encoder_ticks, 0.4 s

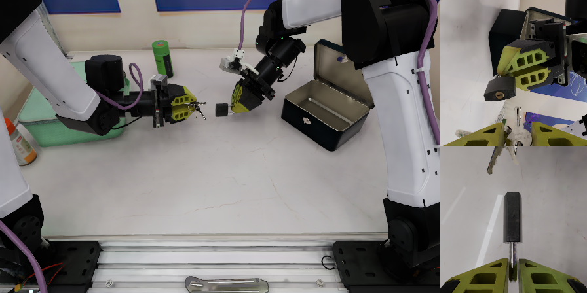R joints 20 134 106 -73 -49 -82, 343 -45 71, -39 66 -64, 92 25 -30, 4. L joints -16 111 34 60 60 -82, 327 57 101, 22 -96 -17, 16 -13 98, 16. Camera -150 -21 477, 67 2 -74, 1 -100 -3
2276,3573,3250,1217,1496,1113,4,1866,3313,2440,2728,2726,1120,16

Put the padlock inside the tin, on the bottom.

2277,3578,3254,1207,1496,1113,0,1865,3314,2447,2715,2733,1121,0
